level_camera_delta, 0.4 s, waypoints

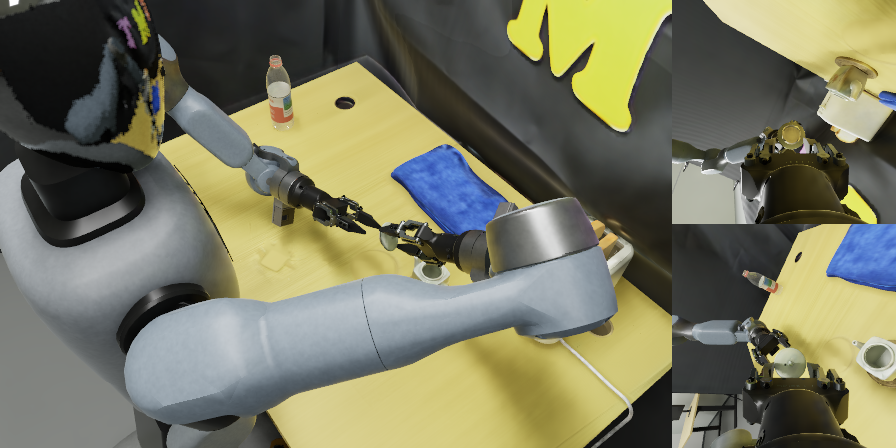R 100 840 675, -63 52 58, 60 80 -7, 55. L 59 849 705, 74 -15 -66, 64 45 62, 48. Camera 1026, 0 76 65, 100 1 0

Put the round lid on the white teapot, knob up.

R533516492489504482459 L459510539500499500501
